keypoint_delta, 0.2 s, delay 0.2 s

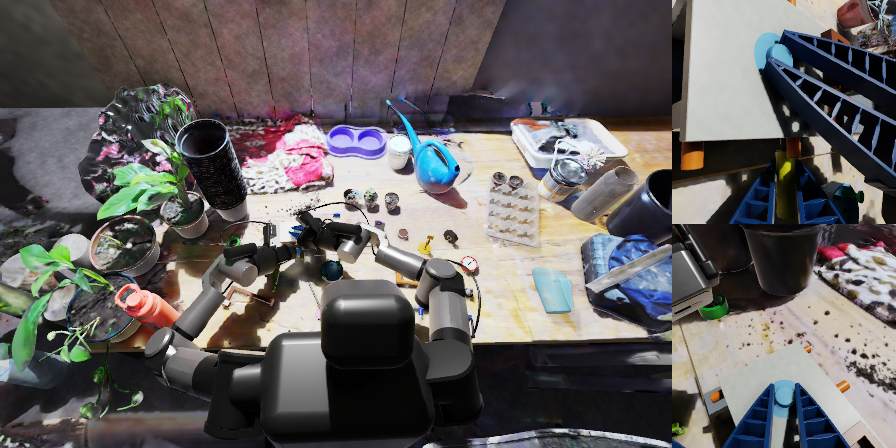R -143 1079 608, -77 49 41, 47 -1 88, 16. L -117 1113 543, 58 61 53, 71 -70 3, 13. Camera 1154, 1 86 51, 100 -1 0

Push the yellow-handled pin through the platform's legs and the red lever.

R499502498506500512491500484 L499499511490509501509490502
